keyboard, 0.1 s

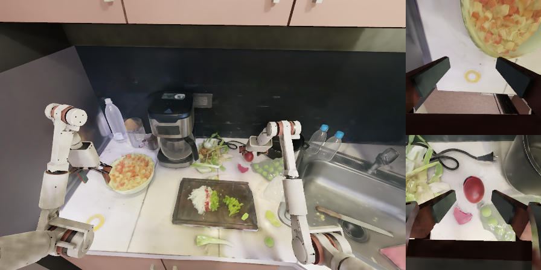R 237 617 606, 4 87 50, 100 0 -7, 65. L -408 573 409, -2 100 0, 100 2 1, 78. Base. Camera 843, 0 64 77, 100 0 0

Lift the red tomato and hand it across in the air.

R> f17 w14 i1 q1
